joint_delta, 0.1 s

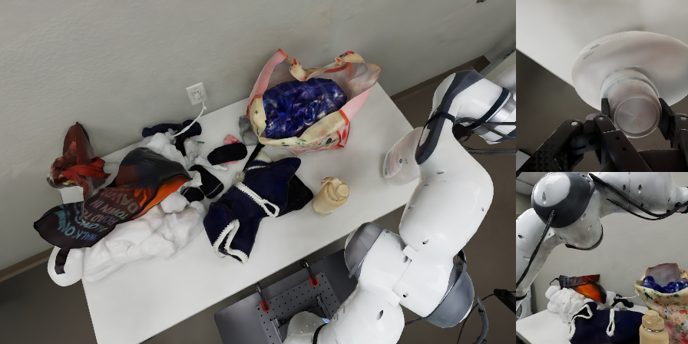R joints -38 34 -32 -65 16 96 75, 370 -614 317, 0 -1 -100, 60 -80 0, 46. Camera 287 60 1081, 30 -14 -94, -43 -90 0

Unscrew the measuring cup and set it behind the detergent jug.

R445592492641548444670459
